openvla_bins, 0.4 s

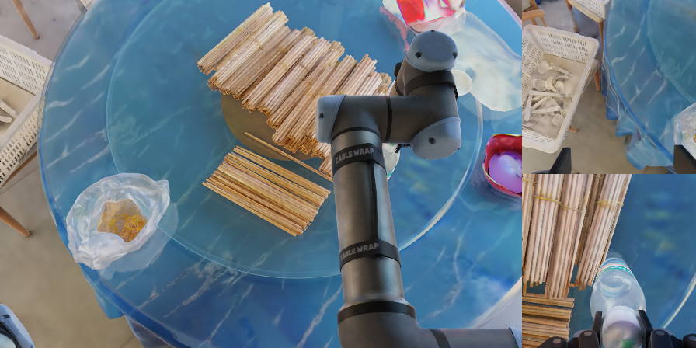R 269 -63 1136, 0 42 91, 93 33 -15, 34. L -625 -54 926, 7 -8 99, 98 18 -5, 88. Camera 1223, 0 -42 -91

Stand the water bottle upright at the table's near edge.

128 128 126 127 128 128 0 128 128 128 128 128 128 255
